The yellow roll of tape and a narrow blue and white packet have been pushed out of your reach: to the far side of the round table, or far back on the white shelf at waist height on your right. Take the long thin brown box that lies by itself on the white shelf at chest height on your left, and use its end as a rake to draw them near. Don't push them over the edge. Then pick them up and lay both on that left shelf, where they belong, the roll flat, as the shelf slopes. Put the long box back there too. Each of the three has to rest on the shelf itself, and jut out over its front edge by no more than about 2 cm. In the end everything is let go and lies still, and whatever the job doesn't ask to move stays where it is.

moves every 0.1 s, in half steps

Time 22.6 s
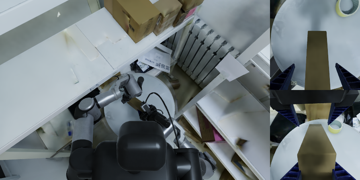C570 R508798327446561559574500567049e588755238 L488800344488599510571502570084e443724303

R496516502490500491490 L457492507501490513500
R498504501 L457508501499490513500
L440522493496484517500e493492503
L434524494496482517500e493490503
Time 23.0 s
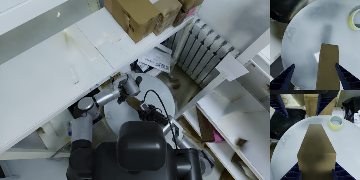C570 R507799327448564557574500567049e587756240 L478802344477597507563510577084e441723304

L438526488496484517500
L444534476494484516500
L441540469491482515500
L464526478495490509500
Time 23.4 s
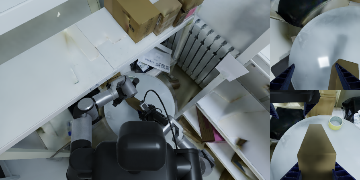C570 R507799327448564557574500567049e587756240 L467808340467594500553519583084e440725303

L473528473495492504500
L470538461493492505500e482506495
L462550451492490506500e480510493
L475530472495496504500
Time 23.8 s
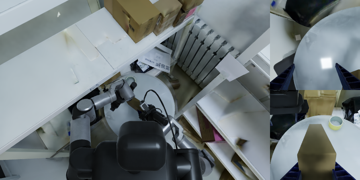C570 R507799327448564557574500567049e587756240 L461815333464593494547524585084e437727301

L483532466496498500500
L486540454494498496500
L479550441492498497500
L487532464
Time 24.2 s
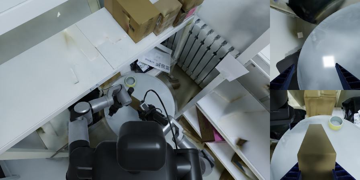C570 R507799327448564557574500567049e587756240 L458823325465593490547526584084e432731298

L490530463498500494500
L493538453498500490500
L489546435493502490500
L494530457495502493500
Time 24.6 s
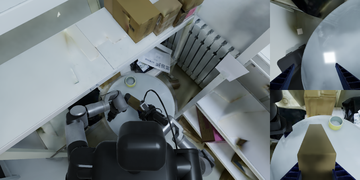C570 R507799327448564557574500567049e587756240 L457830316471595488549526584084e425734294

L494526457499504492500
L495530448501504487500
L491536428495506485500
L495522454498504490500
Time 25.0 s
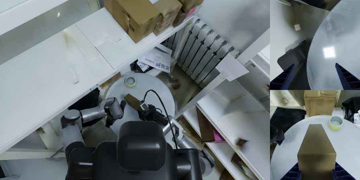C570 R507799327448564557574500567049e587756240 L455836306478597488553522582084e417737289

L491518454500504489500
L488518442502506484500
L482522427500508485500
L493514449500506489500
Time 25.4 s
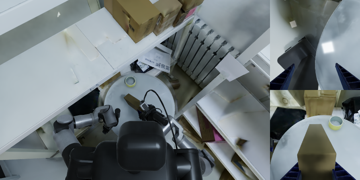C570 R507799327448564557574500567049e587756240 L453839296487599490558516580084e408737282

L488508462500504491500
L482504469503504492500
L478506464502504495500
L487504471500504496500
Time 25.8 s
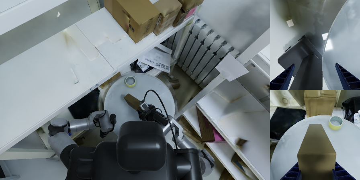C570 R507799327448564557574500567049e587756240 L449840290492599493561511578084e401736277

L488502477500504496500
L490502482
L492502482501502497500
L495502485
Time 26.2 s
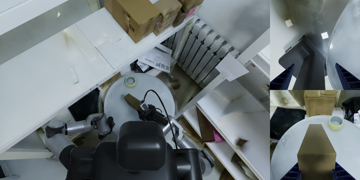C570 R507799327448564557574500567049e587756240 L448841287493600494563509577084e399735275

L494502487
L495502489499502498500
L493502488e488500481
L493502488501502497500e488502483
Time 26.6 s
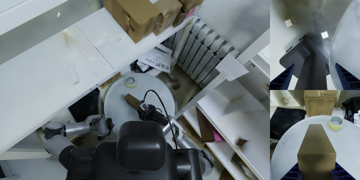C570 R507799327448564557574500567049e587756240 L446841285494600494564508576084e397734273

L497500493
hold
hold
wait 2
R497502529
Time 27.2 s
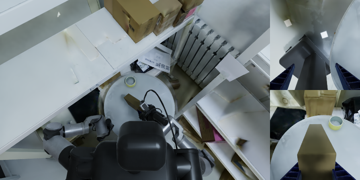C570 R507800328448564556574501568049e586756242 L446841285495600494564507576084e396734272

R493504560497504499490
R495502574498508496490
R494502572497508499490
R497504573497506499490
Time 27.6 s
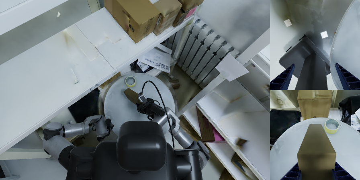C570 R506800339450566557576501565048e582758251 L446841285495600494564507576084e396734272

R499504572497506497490
R497504573497506497490
R495502574497508499490
R496502571497508499490
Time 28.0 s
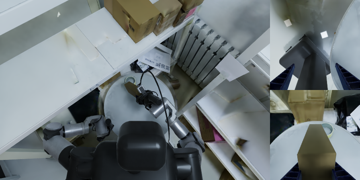C570 R505802355454568557579501561048e575756265 L446841285495600494564507576084e396734272

R494502572497506499490
R495504574497506499490
R496502571497508499490
R495510570495506498490
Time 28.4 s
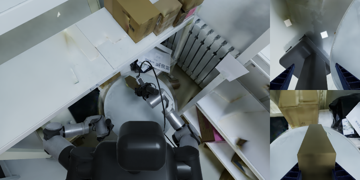C570 R503803369458570557582502558049e568752276 L446841285495600494564507576084e396734272

R492514571492506497490e462460569
R496510547495506498490
R495520524496502495490
R490536513491500493490
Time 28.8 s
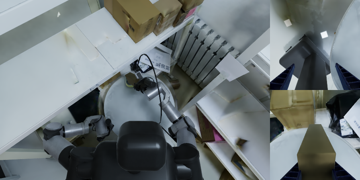C570 R502807378461574555583503555049e563747285 L446841285495600494564507576084e396734272

R487540514491500493490
R489538516491500493490e468468538
R493526488494496496490e498484516
R495506469498494496490
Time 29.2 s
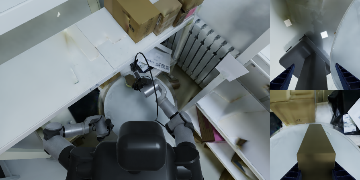C570 R500812378463578551583502556049e559744289 L446841285495600494564507576084e396734272

R491502449499492498490
R488500446500492500490
R488502438500490500490
R487502429500488500490
